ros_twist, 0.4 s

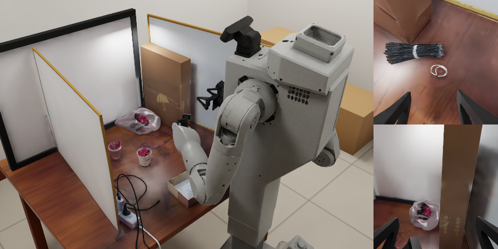R 440 -245 316, 100 1 5, 1 -100 2, 89. L 509 -189 59, 29 -61 -74, -90 -43 -1, 54. Camera -518 1233 1337, 48 -67 -56, -81 -58 0

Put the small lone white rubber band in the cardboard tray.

right_twist: {linear: {x: 0.000, y: 0.000, z: 0.000}, angular: {x: 0.00, y: 0.00, z: 0.00}}
right_gripper: {position: 0.089}
left_twist: {linear: {x: -0.017, y: -0.009, z: -0.003}, angular: {x: 0.00, y: 0.00, z: -0.03}}
left_gripper: {position: 0.055}
